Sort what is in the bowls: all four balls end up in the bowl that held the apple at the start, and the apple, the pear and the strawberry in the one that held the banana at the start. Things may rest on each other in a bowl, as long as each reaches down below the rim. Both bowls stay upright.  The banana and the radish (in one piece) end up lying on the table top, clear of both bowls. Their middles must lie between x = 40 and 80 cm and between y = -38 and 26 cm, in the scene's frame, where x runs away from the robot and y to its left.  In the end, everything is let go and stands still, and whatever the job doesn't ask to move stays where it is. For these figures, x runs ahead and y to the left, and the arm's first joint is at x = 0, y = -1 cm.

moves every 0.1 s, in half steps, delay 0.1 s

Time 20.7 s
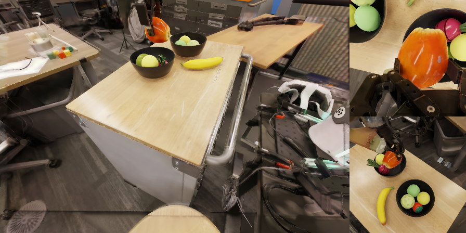C548 R480541388507598519470520407072e584450327

R578498424489538510490
R574496422489534510490
R579496420489536511490
R582500418491538512490
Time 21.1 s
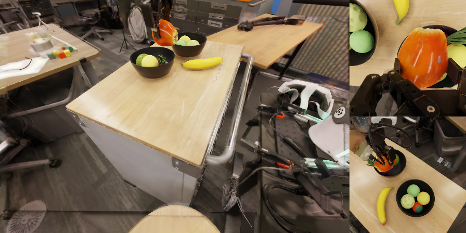C548 R489541380509599513455516412072e591446325

R574504424493536513490
R574512422492536514490
R575516419490538514490
R569518425490536514490
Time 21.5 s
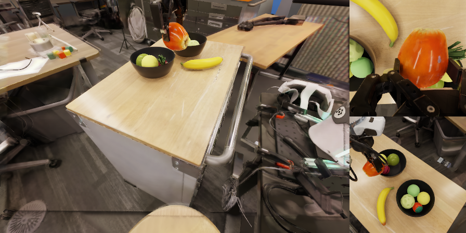C548 R498541371508599508440511421071e600441322

R569530427492538514490
R568542429492540514490
R561546435493536513490
R547562446493532513490
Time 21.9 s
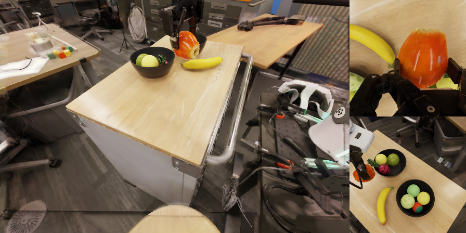C548 R506546363505600503427506432071e607439321

R534576459493532513490
R522562471495524511490
R516562479496516507490
R509560488498512508490
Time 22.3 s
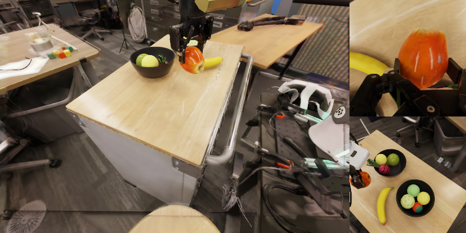C548 R510555359503600500421502439071e609438320

R504560491498510506490
R503560495500508506490
R503544497501506504490
R503528497499506504490
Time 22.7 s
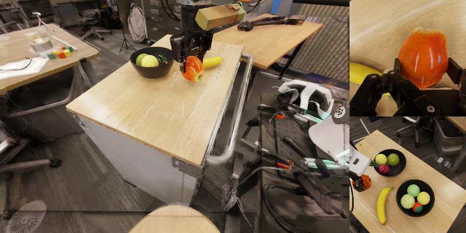C548 R510563359502600500420501440071e607439321

R501514496499506504516
R501506496498506506516
R501502496500506506516
R501502496500506506510
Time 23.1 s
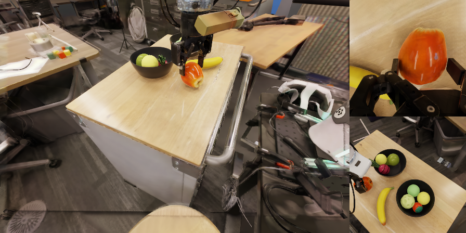C548 R510564359502600499420501441085e606439321

R505490497501506504500
R507474496
R507446496499502502460
R507422496498502501460
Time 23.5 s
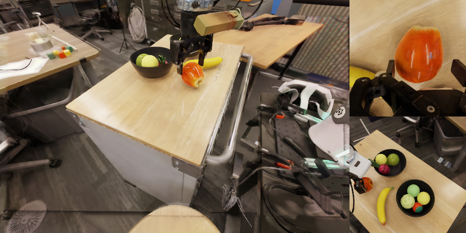C548 R509562359500600500418499442085e607439321

R498398499489512495462
R484382504478524488472
R457386515471532484481
R433398526467534483490
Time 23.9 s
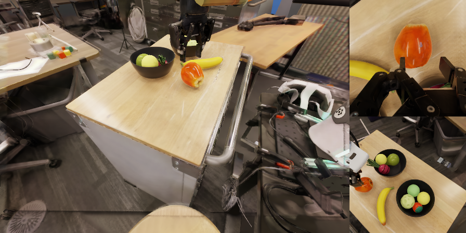C548 R508547358501600491414496450048e609438321

R417434534470532482500
R410468536474528481500
R415494533478524482500
R431506525484518483500
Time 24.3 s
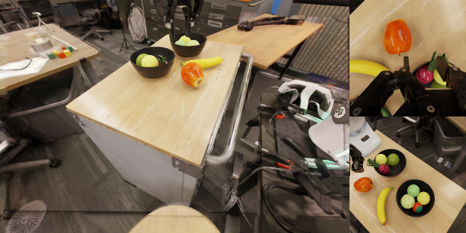C548 R497537362503597476407494464047e600442324

R443512518485514486500
R455512513487512486500
R464510509489512489500
R471508509490510489500
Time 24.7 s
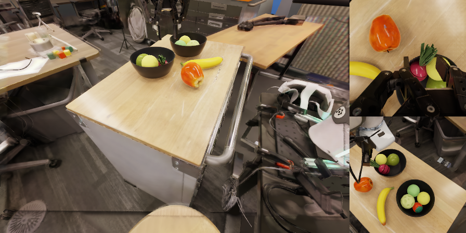C548 R490539364505595470404496471047e590447327

R476508506492510492500
R478506505492508492500
R480506505492508492500
R480506505492508492500
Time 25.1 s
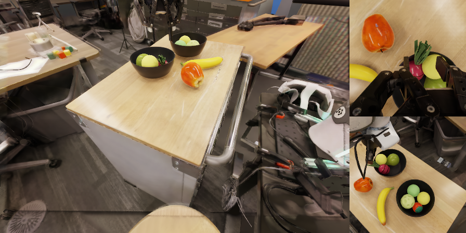C548 R487541364506594467403497475047e585450329

R484504504494506492500
R489502503496504493500
R496500501496504493500
R498498499496502493500
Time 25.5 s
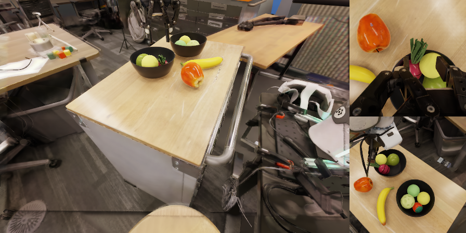C548 R485542365506594465403497477047e583452330

R500496500497502495500
R500496500497502495500
hold
hold
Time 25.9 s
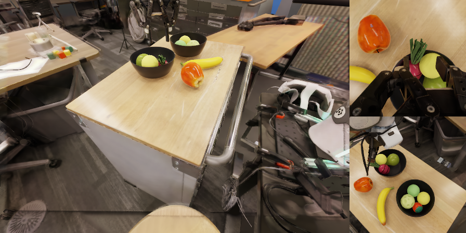C548 R485541365507593464403499478047e582452331

hold
hold
hold
hold
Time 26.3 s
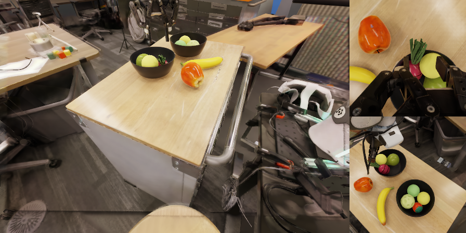C548 R485542365508593464403500478047e581453331

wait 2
R500516494496492499500
R497530489492482498500
R498548483492482498500
R499560481496486501500
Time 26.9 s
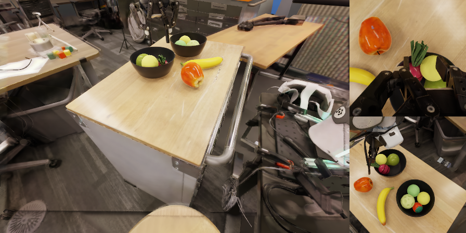C548 R485544363511592462403501474047e580454331

R501564480498490501500
R501560480499494504500
R503552482501496504500
R505546483502496507500
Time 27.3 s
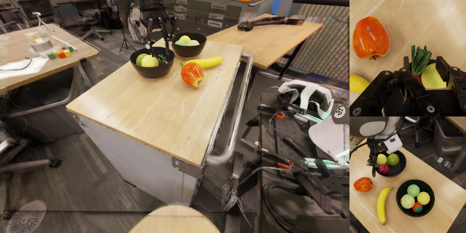C548 R485552361513591460404502472047e577456332

R503532488502496507500
R503520490502496507500
R502510494502496507460
R501506496502496507460
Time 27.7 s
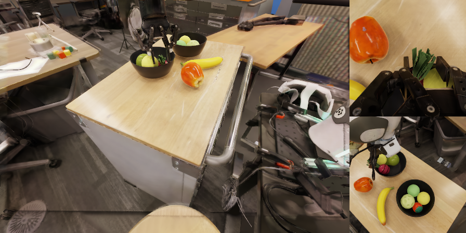C548 R486556360513591460404502472044e577456331

R501504496502496507460
R501502496502496507465
R503500497503496505473
R503498495501498502477
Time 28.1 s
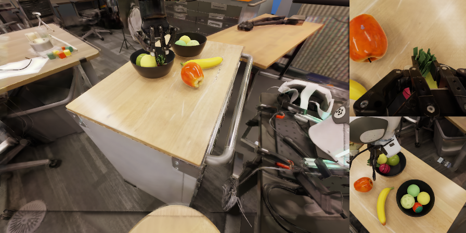C548 R485556360512591461404500471023e577456331

R507488496501498502477
R512478495501498502477
R518456494
R524438494
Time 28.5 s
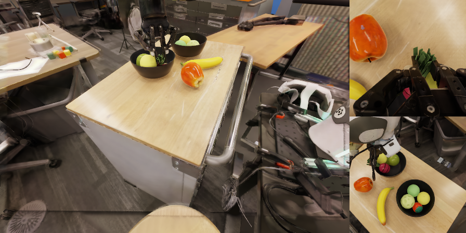C548 R485554360511591461404499471023e579455331

R527412491
R532394490
R539384486
R543382485503500495490
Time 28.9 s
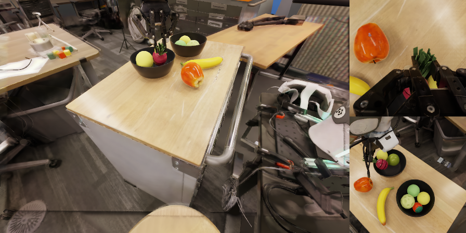C548 R487542358509591460405496470023e583451330

R537416491504500493490
R530452498506500493490
R520482503506500493490
R517500505504502491490
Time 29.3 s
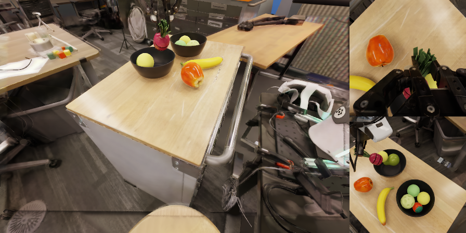C548 R489531356508591460405495470023e588448328

R517504505504502491490
R517504507504502491490
R511502505504500493490
R507500504
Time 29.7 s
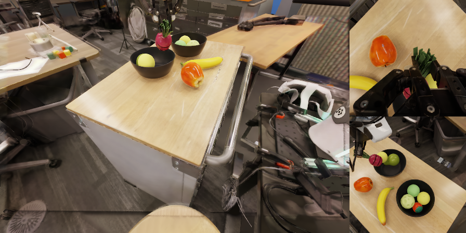C548 R491532356511591461405499470023e588448328

hold
hold
R498498501
R498498501
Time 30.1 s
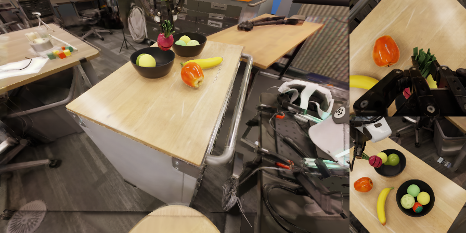C548 R492532356512591461405500470023e588448328

R496498501
R496498501
R496498501
hold
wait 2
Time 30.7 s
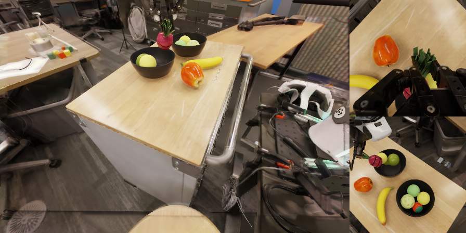C548 R491531356512592462405500470023e588448328

hold
hold
hold
hold
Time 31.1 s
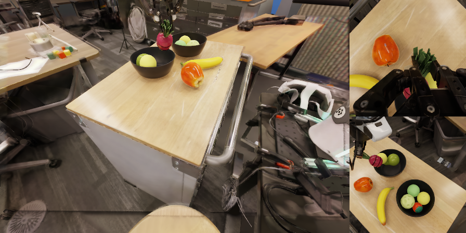C548 R491531357512592462405500470023e588448328

hold
R522500520505500503490
R544500538511500505490
R564500556515500506490
R577498562518500511490
R582498559517498513490
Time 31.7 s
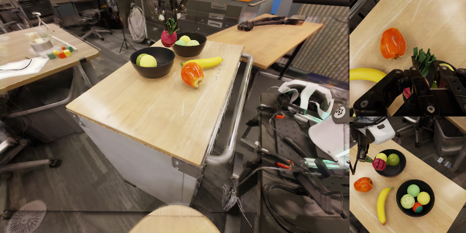C548 R497532364513594468404503471023e591446328

R585500556517498513490
R587502554517496513490
R587504554517496513490
R569506537513496514490
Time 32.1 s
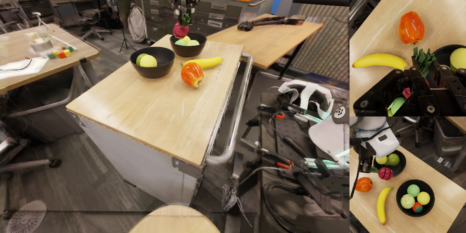C548 R507531375510597476404503472023e600442327

R567508536513496514490
R570508541515494512490
R578510550517494513490
R563508537513494512490
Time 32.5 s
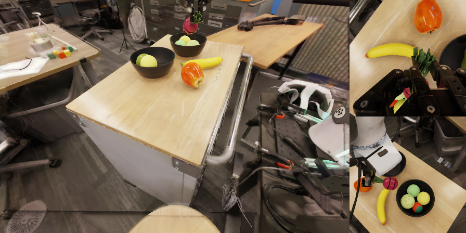C548 R516532383508598484404503473023e607440326

R566510538515494512490
R568512541517494513490
R576514549519494513490
R563512535513494512490
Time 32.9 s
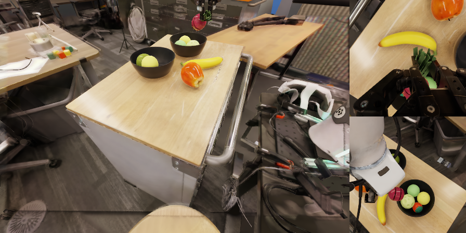C548 R525533391505599491404503473023e614438325

R565514536513492512490
R566518540515492512490
R570522548519492513490
R557520534515492512490
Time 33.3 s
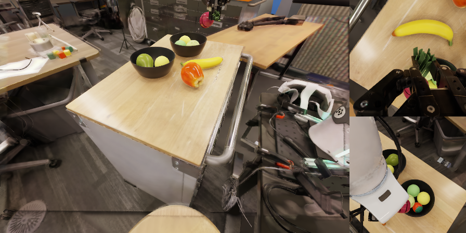C548 R534535399503600498404502473023e620437324

R560526532516492510490
R559532534518492511490
R565540542520492511490
R552534528516492510490
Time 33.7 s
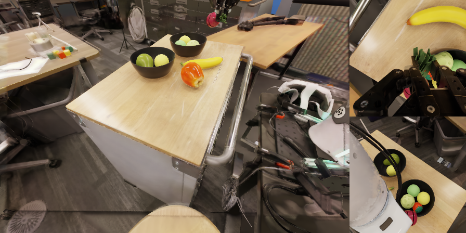C548 R542539407501600506404502473023e624437323

R548546523516492510490
R542556520517492513490
R544570522520492511490
R536556512514492510490
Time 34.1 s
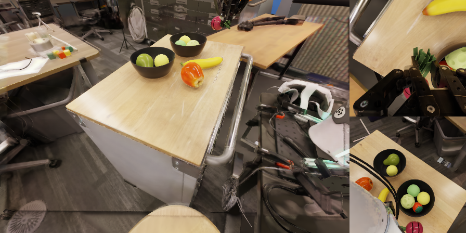C548 R549546412498599514404502473023e626436323

R526564505514492510490
R514572502514492510490
R508572500514492508490
R507576498509494504490
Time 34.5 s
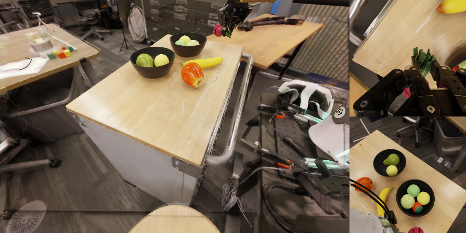C548 R552556414495598520404500472023e625437324

R505576497507496504490
R503568497505498503490
R502564499505498503490
R503544497
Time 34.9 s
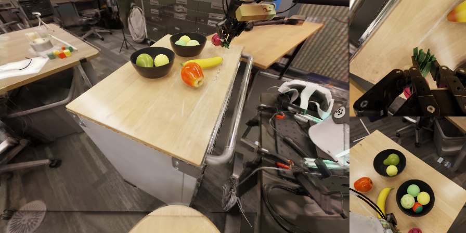C548 R552566414495598521404501471023e620437327

R501524496
R501510496503498505522
R503502495500498506522
R503502495500498506522
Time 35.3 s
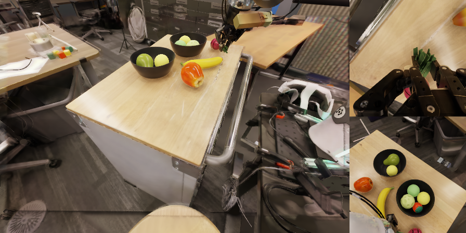C548 R552568414495597522404502471030e617438328

R503502495500498506515
R503488488501498504507
R504474485
R503446480499496502529
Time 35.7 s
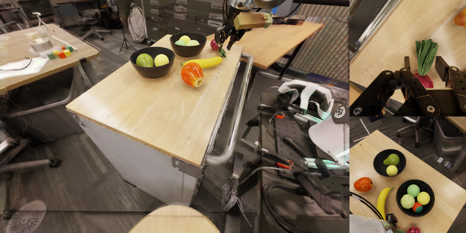C548 R552568414494597523404500471045e619438327

R504422476499496502529
R479406478493490496527
R453396483486482492518
R425412493484478492509
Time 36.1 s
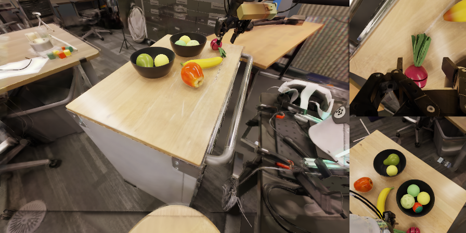C548 R551558413493598521405500469073e623437325

R405434498482478491500
R397460499482478489500
R393484505481478487500
R394500509483480487500
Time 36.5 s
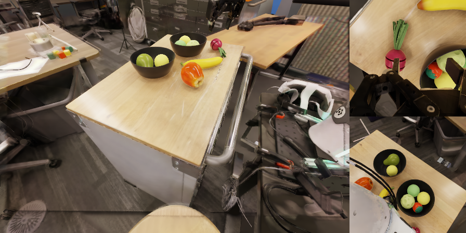C548 R538548412493599512409499459074e619438326

R402508511483482487500
R416510511487484488500
R431514509488486491500
R443514505489488493500
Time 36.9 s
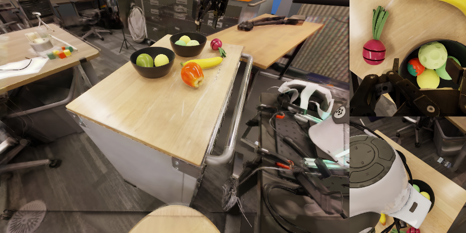C548 R526549414496600506412500453074e608440330

R452512502489490493500
R459510497489490493500
R464508497491492496500
R466506495493492496500
